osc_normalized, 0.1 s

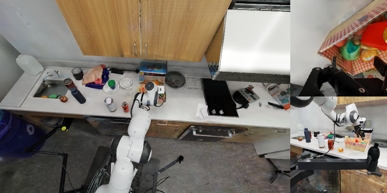R 837 17 333, 43 -12 -90, 41 91 8, 80. Camera 188 -96 1340, 49 18 -85, 36 -93 1

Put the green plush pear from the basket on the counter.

[0.011, -0.005, -0.013, 0.000, 0.000, 0.000, -0.82]
